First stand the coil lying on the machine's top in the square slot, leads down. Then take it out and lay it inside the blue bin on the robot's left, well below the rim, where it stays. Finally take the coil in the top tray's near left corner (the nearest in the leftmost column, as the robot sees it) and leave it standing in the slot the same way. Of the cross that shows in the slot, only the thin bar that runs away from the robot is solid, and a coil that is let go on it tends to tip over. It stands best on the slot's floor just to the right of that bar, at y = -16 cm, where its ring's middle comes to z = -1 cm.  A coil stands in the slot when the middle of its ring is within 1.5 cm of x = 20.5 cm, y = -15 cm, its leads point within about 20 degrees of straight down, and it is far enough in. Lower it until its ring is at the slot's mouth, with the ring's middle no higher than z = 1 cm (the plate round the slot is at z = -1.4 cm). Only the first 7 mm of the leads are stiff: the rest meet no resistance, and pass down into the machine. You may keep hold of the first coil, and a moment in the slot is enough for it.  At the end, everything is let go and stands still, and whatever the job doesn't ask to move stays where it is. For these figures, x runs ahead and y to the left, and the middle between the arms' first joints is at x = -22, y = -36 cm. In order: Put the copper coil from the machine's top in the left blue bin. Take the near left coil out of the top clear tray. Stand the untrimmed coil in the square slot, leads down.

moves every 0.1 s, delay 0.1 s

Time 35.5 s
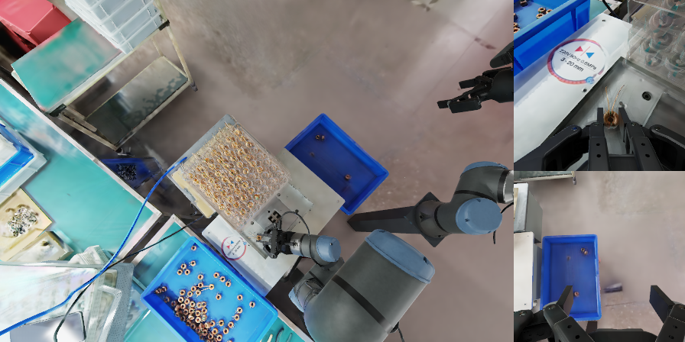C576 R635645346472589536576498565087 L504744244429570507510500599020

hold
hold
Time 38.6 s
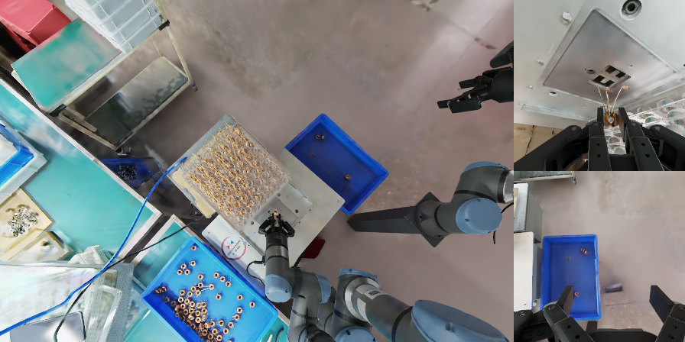C576 R635645346472589536576498565087 L522737266506571570400500509020

L501520500
L501519500
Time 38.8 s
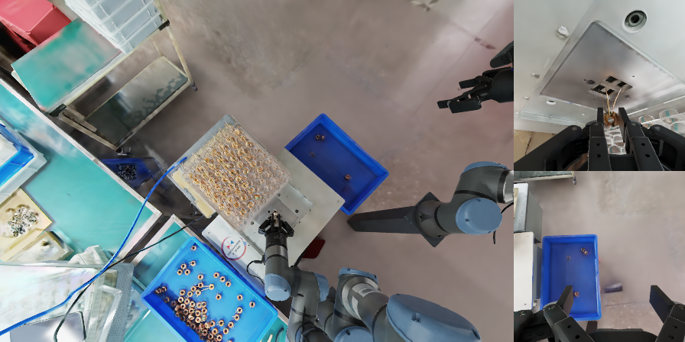C576 R635645346472589536576498565087 L522741266506571570400500509020

L500515500
L500512500
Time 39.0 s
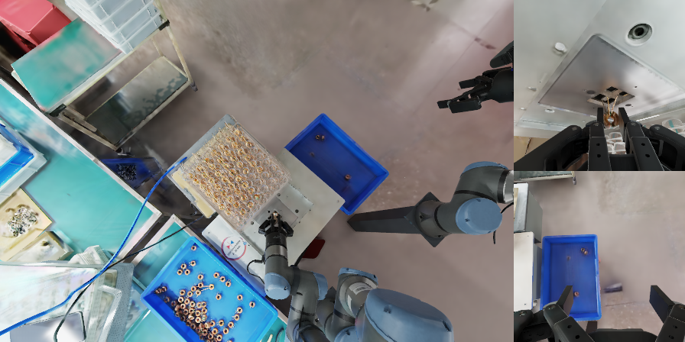C576 R635645346472589536576498565087 L522744266506571570400500509020

L501507500
L501506500
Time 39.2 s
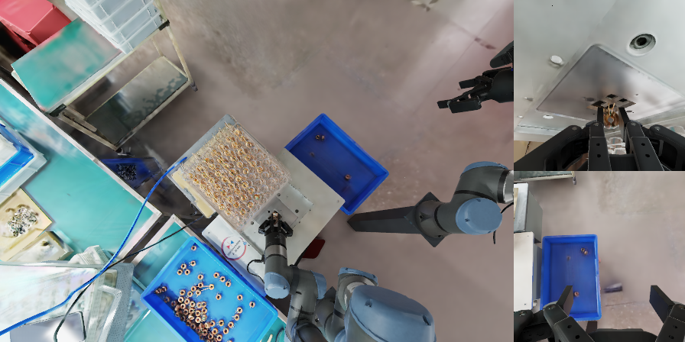C576 R635645346472589536576498565087 L522746266506571570400500509020

L500503500
L500501500
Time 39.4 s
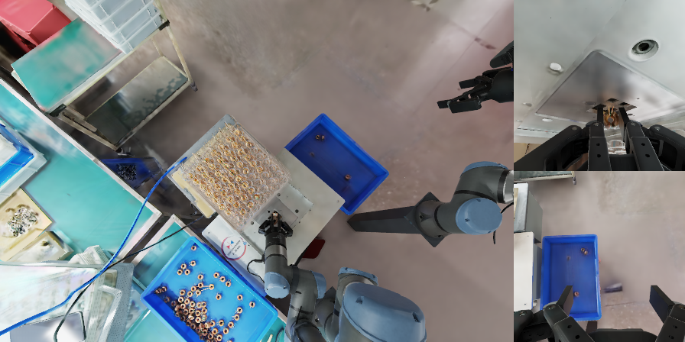C576 R635645346472589536576498565087 L522746266506571570400500509020

hold
hold
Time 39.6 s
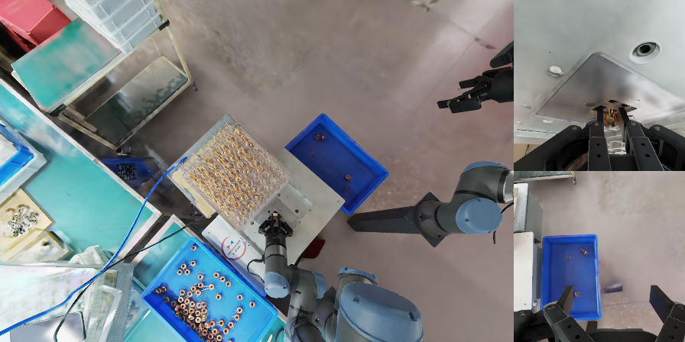C576 R635645346472589536576498565087 L522746266506571570400500509020

L500499500500500500514
L500499500500500500507
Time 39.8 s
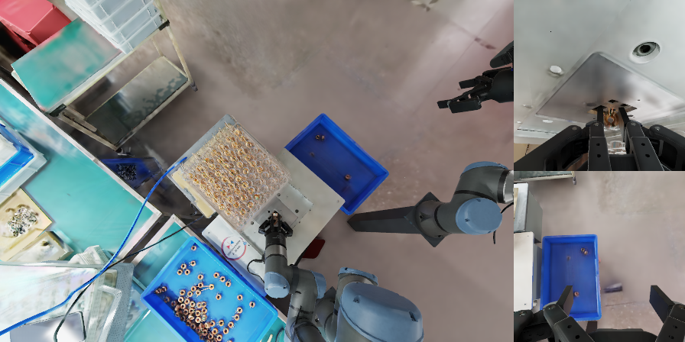C576 R635645346472589536576498565087 L522746266506571570400500509023

L500499500500500500507
hold
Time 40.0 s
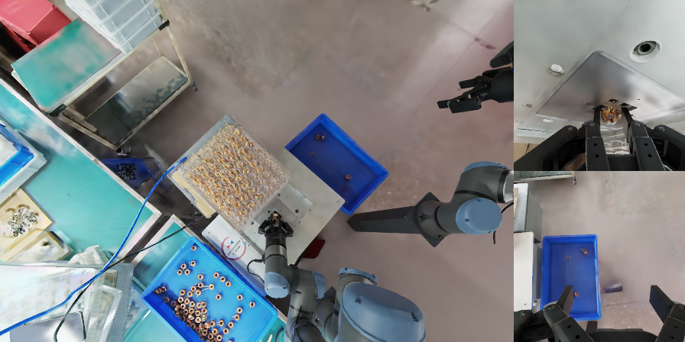C576 R635645346472589536576498565087 L522746266506571570400500509027

L500497498
L499495495
